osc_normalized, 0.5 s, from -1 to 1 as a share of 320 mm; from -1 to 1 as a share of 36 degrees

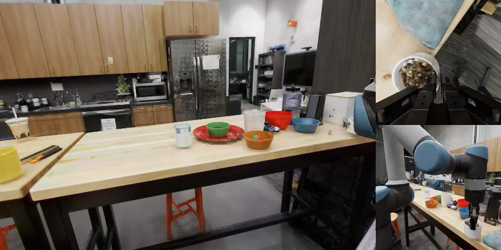R 257 -310 88, 7 2 -100, -94 -34 -7, 6. Camera -30 708 327, 85 -44 -29, -47 -88 -6

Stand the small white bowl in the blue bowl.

[0.341, 0.120, 0.196, 0.000, 0.000, 0.000, 1.00]
